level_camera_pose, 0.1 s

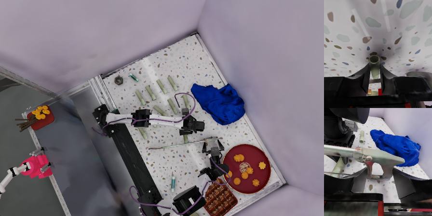R 296 1337 22, -13 11 99, 96 -22 15, 72. L 148 1417 69, 1 100 1, 99 -1 14, 25. Camera 1434, 0 99 16, 100 0 0
R574834256487511599596478515072 L537854267501600501599499514025

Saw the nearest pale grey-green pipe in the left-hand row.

R587834257491512599595473512030 L537854267501600501599499514000
